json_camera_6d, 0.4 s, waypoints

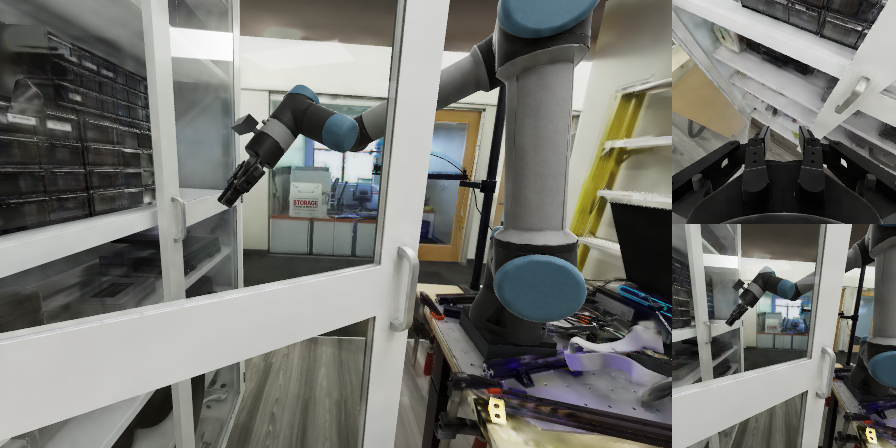R -232 -57 579, -55 82 -19, -56 -18 81, 36. Camera 121, 6 -98 -20
{"arm": {"position": [-0.232, -0.057, 0.579], "rotation": [-0.625, -0.547, -0.556, -0.558, -0.185, 0.809], "gripper": 0.036}}

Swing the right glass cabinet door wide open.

{"arm": {"position": [-0.306, -0.015, 0.640], "rotation": [-0.622, -0.747, -0.233, -0.102, -0.217, 0.971], "gripper": 0.036}}
